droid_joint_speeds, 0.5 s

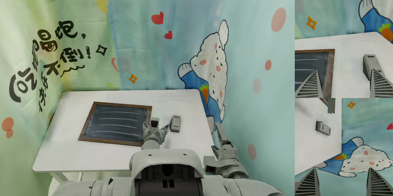R joints -128 18 15 -168 -80 20 21, 338 -269 211, 93 -2 -37, 37 1 93, 119. L joints 73 -12 37 -140 18 68 15, 481 -8 98, 81 -12 -57, -14 -99 0, 119. Camera -117 32 960, 68 1 -73, -1 -100 -1

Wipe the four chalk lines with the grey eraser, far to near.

[0.00, 0.00, 0.00, 0.00, 0.00, 0.00, 0.00, 0.01, -0.24, -0.27, 0.01, 0.46, 0.00, -0.01, 0.09, 0.01]
